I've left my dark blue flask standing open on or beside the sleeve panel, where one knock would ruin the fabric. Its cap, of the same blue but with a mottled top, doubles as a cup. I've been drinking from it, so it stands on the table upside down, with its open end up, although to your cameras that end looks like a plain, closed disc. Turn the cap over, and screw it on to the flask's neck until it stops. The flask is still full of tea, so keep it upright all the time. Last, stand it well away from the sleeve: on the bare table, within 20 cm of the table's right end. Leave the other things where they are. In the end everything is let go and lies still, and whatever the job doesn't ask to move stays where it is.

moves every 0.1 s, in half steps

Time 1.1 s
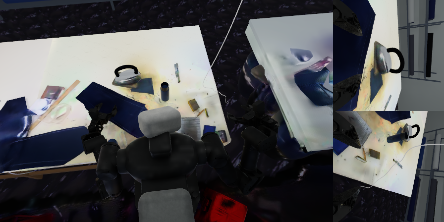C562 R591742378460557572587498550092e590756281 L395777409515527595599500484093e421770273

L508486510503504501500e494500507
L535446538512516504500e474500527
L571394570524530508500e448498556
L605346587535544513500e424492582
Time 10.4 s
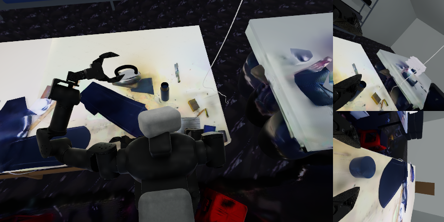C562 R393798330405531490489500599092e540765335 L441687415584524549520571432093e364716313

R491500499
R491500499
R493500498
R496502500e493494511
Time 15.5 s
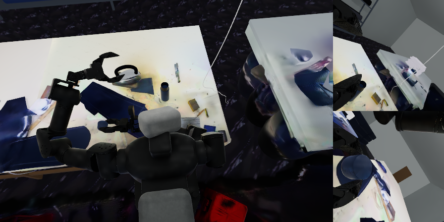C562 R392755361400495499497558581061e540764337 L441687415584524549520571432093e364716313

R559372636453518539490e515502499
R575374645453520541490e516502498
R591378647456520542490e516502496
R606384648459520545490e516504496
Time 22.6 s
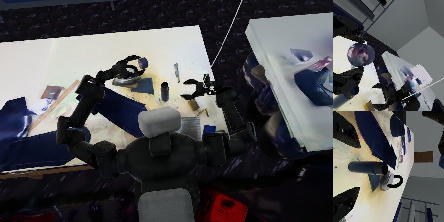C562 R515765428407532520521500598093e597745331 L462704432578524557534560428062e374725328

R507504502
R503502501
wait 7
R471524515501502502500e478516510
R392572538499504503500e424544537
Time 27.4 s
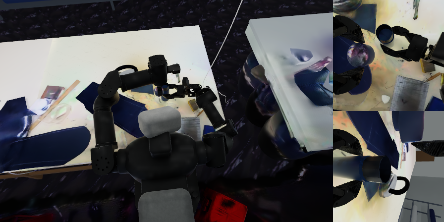C562 R485782435408532521522500598059e577754341 L482751414500600500519500402062e430680363

L494498502
hold
hold
hold
R498492494
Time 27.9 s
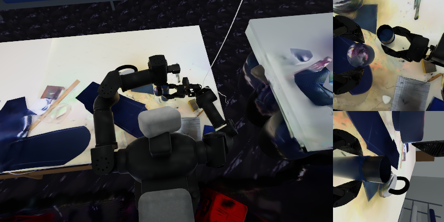C562 R485782435408533521522500598059e578754341 L482751414500600500519500402062e430679363

R496486489
R489486481
R484488474
R483490472
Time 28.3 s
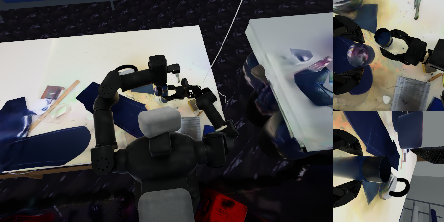C562 R484781431408534521522501597059e579755339 L482751414500600500519500402062e430679363

R483490472
R483490472
R483490472
R486490475
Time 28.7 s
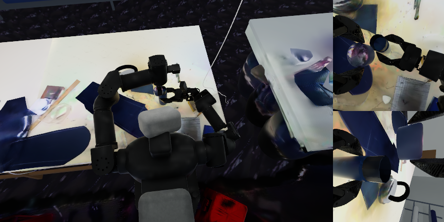C562 R481781426408534521522501597059e580756335 L482751414500600500519500402062e430679363

R488490479
R489490481
R489492481
R489492483
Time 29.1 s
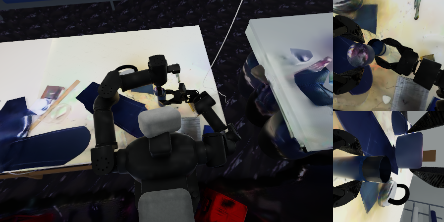C562 R480781422408534521522501597059e581757333 L482751414500600500519500402062e430679363

R490492485
R491492486
R491492486
R491492488
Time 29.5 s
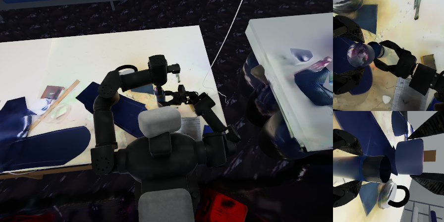C562 R478781419408534521522500597059e582757331 L482751414500600500519500402062e430679363

R491492488
R492492490
R492492490
R493492492
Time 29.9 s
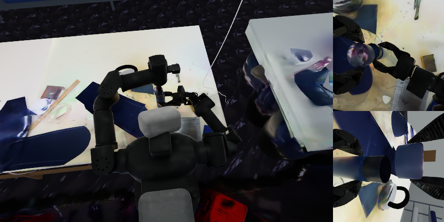C562 R478781418408533521522500597059e582758330 L482751414500600500519500402062e430679363

R493494492
R493494492
R493492492
R495492491
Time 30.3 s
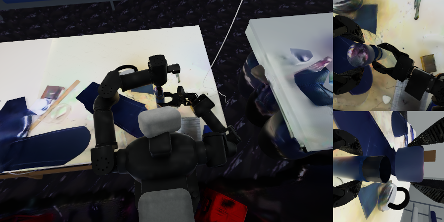C562 R477781417408533521522500597059e582758330 L482751414500600500519500402062e430679363

R495492493
R493492494
R494492496
R494494496
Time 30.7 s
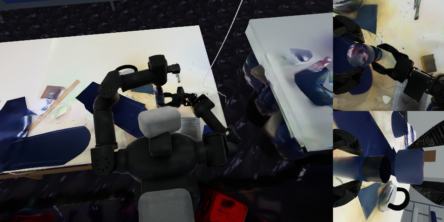C562 R477781416408533521522500597059e582758329 L482751414500600500519500402062e430679363

R496496495
R496498495
R494500496
R494500496
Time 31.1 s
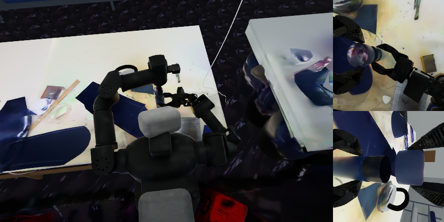C562 R477782416408533521522500597059e582758329 L482751414500600500519500402062e430679363

R496502495
R497502497
R497500497
R497500497
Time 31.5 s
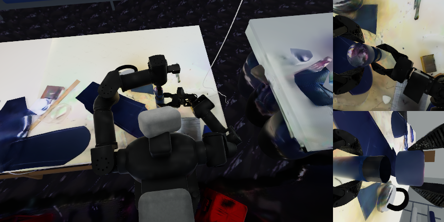C562 R476782416408533521522500598059e582758329 L482751414500600500519500402062e430679363

R497500497
R497500497
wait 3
L503504503500500500505
L507508508
L508520504
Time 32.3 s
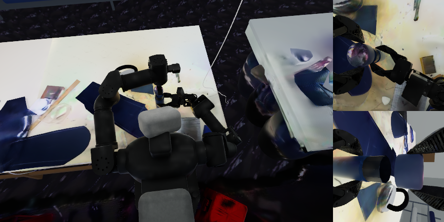C562 R476782416408532521522500598059e582758329 L482752415500600500519500402062e431680363

L506530498
L503536497
L503538497
L503526497
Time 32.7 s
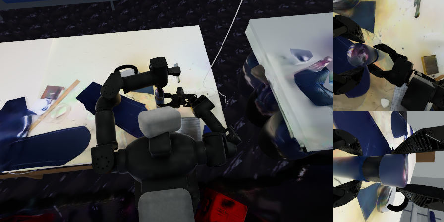C562 R476782416408532521522500598059e582758329 L483758415500600500519500402062e431684364

L500524500
L501524502
L501526502e501504502
L501516502e502496499
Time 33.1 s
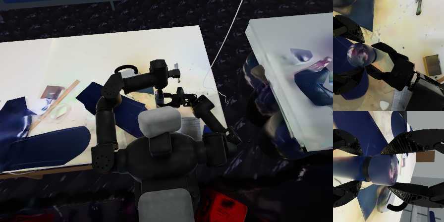C562 R476782416408532521522500598059e582758329 L483763415500600500519500402062e431687364

L501510502
L501512502
L501516502
L501516502
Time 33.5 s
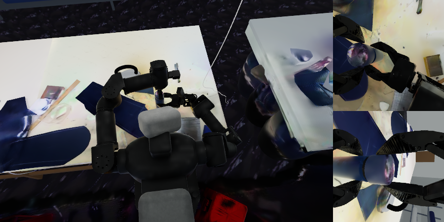C562 R476782416408532521522500598059e582758329 L483765415500600500519500402062e431687364

L501516502
L503512501
L501510502
L501508502
L501508502
L501508502
L501508502
L501508502
L501508502
L501508502
L501508502
L501508502
L501508502
L501508502
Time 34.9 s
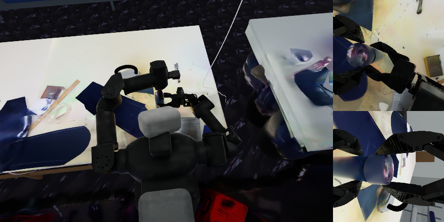C562 R476782416408532521522500598059e582758329 L483765415500600500520500402062e430688365

L501510502502518499507
L501512502502534499500
L496510501501540502500
L496504501501540502500
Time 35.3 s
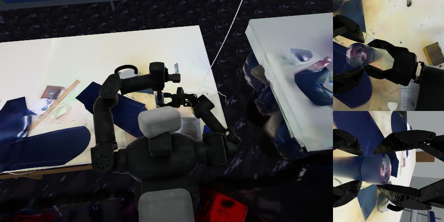C562 R476782416408532521522500598059e582758329 L483767414501600499497499400062e427686364

L494506502503540501500
L494508502503540501500
L495506504501538502500
L493504505501538502500
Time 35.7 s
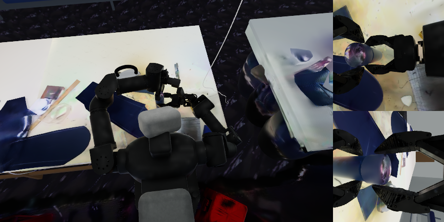C562 R476782416408533521522500597059e582758329 L483768414500600499468499405061e422685363

L494502507503548501500
L494502507503558501500
L495502508502560499500
L495502508504560499500e478516498
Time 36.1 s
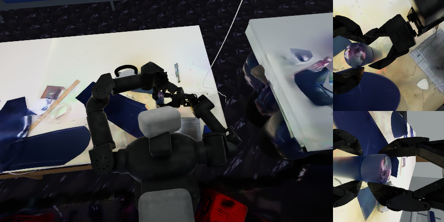C562 R476782416408533521522500597059e582758329 L483768413500600499431499428061e418684362

L495500510504560499500e485520499
L498500511502560499500
L500500511502560499500
L501498508501560497500
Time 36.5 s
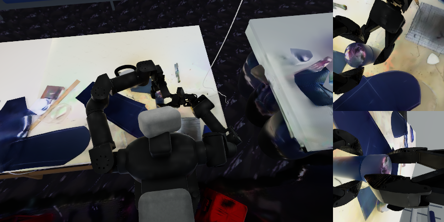C562 R476782416408533521522500597059e582758329 L482768414499600499406499467061e417688363

L502498510501560497500
L503498507501560497500
L505500507502550499500
L508500504500540500500
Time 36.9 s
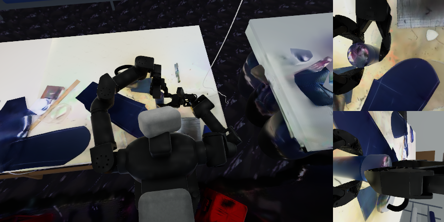C562 R476782416408533521522500598059e582758329 L481768415500600500400500506062e422690364

L507500502499522498500
L508500504e505514502
L507500502e498510501
L507500502
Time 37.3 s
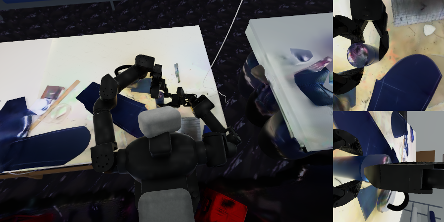C562 R476782416408533521522500597059e582758329 L481768415500600500401500513062e425692364

L505500502
L505500502
L505500502
L507500502
L506500500
L504500500
L505500502
L507500502
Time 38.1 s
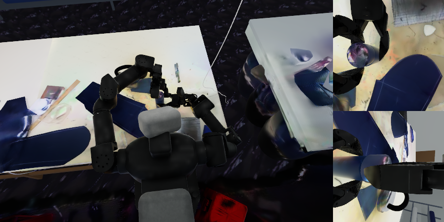C562 R476782416408533521522500597059e582758329 L481768415500600500401500512062e425692364

L504500500
L504500500
L504500500
L504498500502498499531
L504498500502498499531
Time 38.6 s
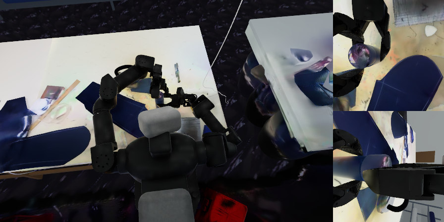C562 R476782415408532520522500598059e582758329 L482768415500600500401500511074e425692364

L504498499500500500524
R504500505 L502498499500500500510
R504500505 L499496496500486500500
R503500503 L496492495500472500500
